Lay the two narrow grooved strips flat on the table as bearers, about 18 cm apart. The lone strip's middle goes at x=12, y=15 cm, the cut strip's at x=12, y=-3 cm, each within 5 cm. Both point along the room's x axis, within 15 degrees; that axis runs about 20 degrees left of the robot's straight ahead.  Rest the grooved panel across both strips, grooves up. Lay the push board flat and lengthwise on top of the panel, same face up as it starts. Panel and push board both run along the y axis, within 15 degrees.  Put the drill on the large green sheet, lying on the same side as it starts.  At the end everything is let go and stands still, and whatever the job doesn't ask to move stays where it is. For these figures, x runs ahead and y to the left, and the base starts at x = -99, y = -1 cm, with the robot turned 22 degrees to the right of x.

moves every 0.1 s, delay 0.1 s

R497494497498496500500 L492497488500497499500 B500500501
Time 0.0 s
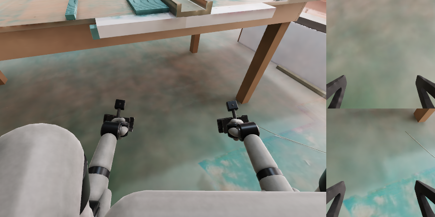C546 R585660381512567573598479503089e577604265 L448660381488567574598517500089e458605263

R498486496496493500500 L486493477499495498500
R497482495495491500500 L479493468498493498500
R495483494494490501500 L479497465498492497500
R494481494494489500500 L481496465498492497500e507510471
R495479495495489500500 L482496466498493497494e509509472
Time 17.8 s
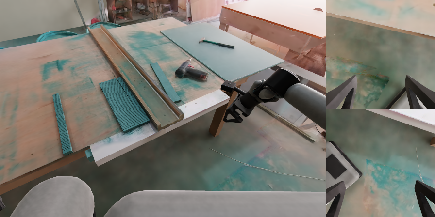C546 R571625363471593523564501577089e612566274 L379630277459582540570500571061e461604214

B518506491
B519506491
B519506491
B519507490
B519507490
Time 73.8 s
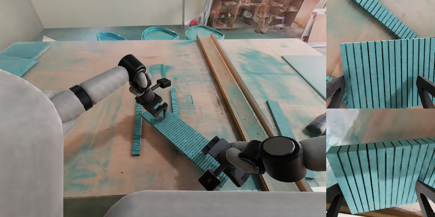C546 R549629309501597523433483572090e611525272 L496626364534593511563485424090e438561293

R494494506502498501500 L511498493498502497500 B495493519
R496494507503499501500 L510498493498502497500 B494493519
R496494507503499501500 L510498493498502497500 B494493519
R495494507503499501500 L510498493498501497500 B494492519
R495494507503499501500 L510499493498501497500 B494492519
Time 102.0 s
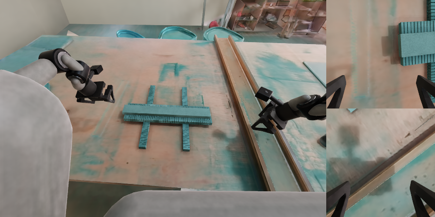C546 R594622349464587534566498575077e618525263 L440617371521592532598482487090e421551281

R523502480499506500500
R521501480499506501506
R520500477500506502506
R529502470499508501500
R523502478498506500500
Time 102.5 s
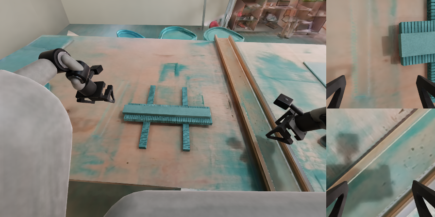C546 R607623338468587538574498567082e619520255 L440617371521592532598482487090e421551281

R519500480499506501500
R520499477500506502500
R529501469499508501500
R521501478499506501500
R519500480499506501500
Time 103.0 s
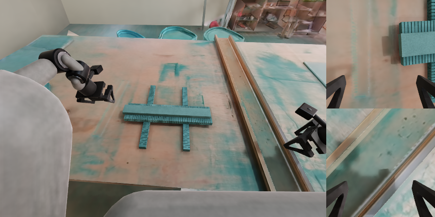C546 R617622329470586541579498561082e619516249 L440617371521592532598482487090e421551280

R521500476500507501500
R529502468499508501500
R523502477499506500500
R520500480499506501505
R519499479500506502505
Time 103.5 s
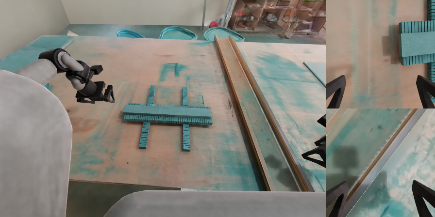C546 R627622321473585545584498554084e618513245 L440617371521592532598482487090e421551280

R521501475499506502500
R521501478498506501500
R512500486499504501500
R508500488500503501500
R508501487499503501500
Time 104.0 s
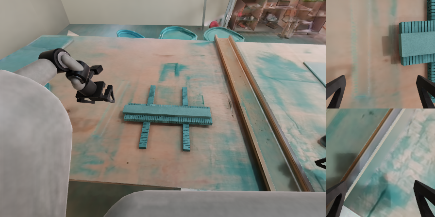C546 R634622314475585547587499549086e618512242 L440617371521592532598482487090e421551281

R509501487499503501500
R507501490499503501500
R506501490499503501500
R506501490
R507500489
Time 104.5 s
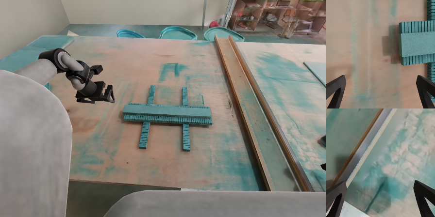C546 R637622311477585547589498546086e617512242 L440617371521592532598482487090e421551281

R506500491499502501500
R503500493
R501501495
R500501495
R500501496
R500501496
R500501496
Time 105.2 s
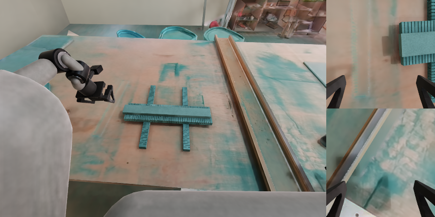C546 R639622309477585547589499546086e617512242 L440617371521592532598482487090e421551281

R500500496
R500499498
hold
hold
B500495500
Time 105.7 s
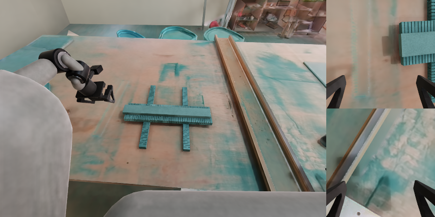C546 R639623308477585547589500545086e618511241 L440617371521592532598482487090e422551281

B501490500
B502485500
B504482500
B505481500
B505481500
B505481501
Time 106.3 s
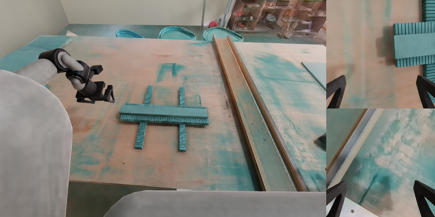C546 R639623308477585547589500545086e617511241 L440617371521592532598482487090e421551281

B505482501
B505482500
B505482500
B505481500
B505481500
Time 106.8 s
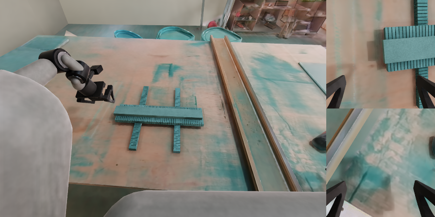C546 R639623308477585547589500545086e617511241 L440617371521592532598482487090e421551281

B505481501
B505481501
B505481500
B505481500
B505481501
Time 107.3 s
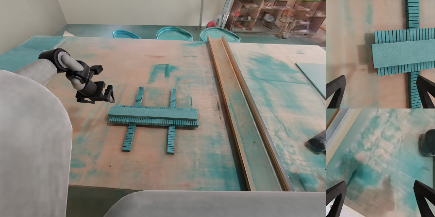C546 R639623308477585547589500545086e617511241 L440617371521592532598482487090e421551281

B505481501
B505481501
B505481501
B505481500
B505481500
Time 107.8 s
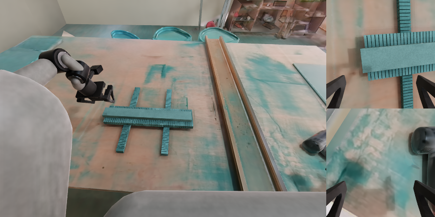C546 R639623308477585547589500545086e617511241 L440617371521592532598482487090e421551281

B505481501
B505481501
B505481500
B505481500
B505481501
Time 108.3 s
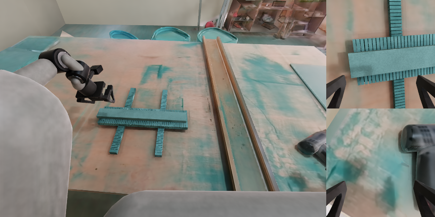C546 R639623308477585547589500545086e617511241 L440617371521592532598482487090e421551281

B505481501
B505481501
B505481501
B505482500
B505482500
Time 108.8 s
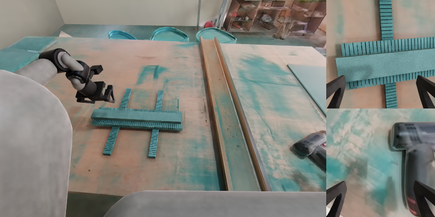C546 R639623308477585547589500545086e617511241 L440617371521592532598482487090e421551281

B505482501
B505481501
B505481500
B505481500
B505481501
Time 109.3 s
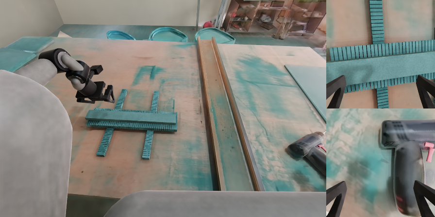C546 R639623308477585547589500545086e617511241 L440617371521592532598482487090e421551281

B505481501
B505481501
B505481500
B505481500
B505481501
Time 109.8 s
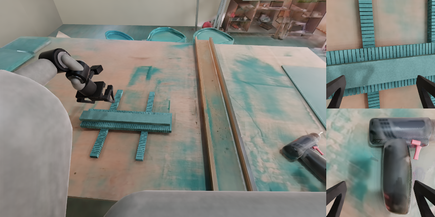C546 R639623308477585547589500545086e617511241 L440617371521592532598482487090e421551281

B505481501
B505481500
B505481500
B505481501
B505481501
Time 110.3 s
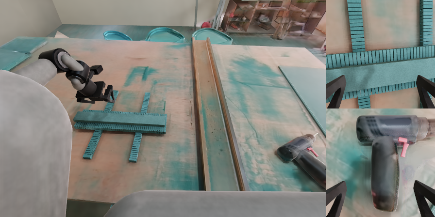C546 R639623308477585547589500545086e617511241 L440617371521592532598482487090e421551280

B504486500
B503491500
B502495500
hold
hold
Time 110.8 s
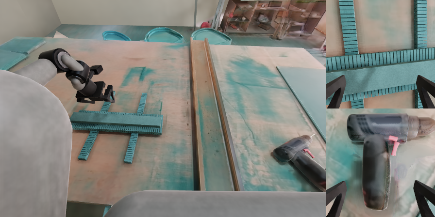C546 R639623308477585547589500545086e617512242 L440617371521592532598482487090e421551281

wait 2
R496509505
R491520509
R489530510
R489531509500498501500
R494526506
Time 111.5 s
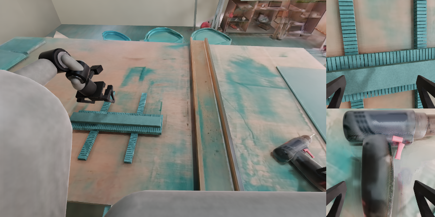C546 R636632310476585546589500545086e619517246 L440617371521592532598482487090e421551281

R496515503
R497511503
R500511503
R499513503
R498511504
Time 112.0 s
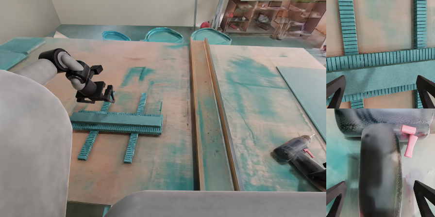C546 R635640309476586545589501546086e620522250 L440617371521592532598482487090e421551281

R499505504
R500504504
R500505504
R499507504
R498508503
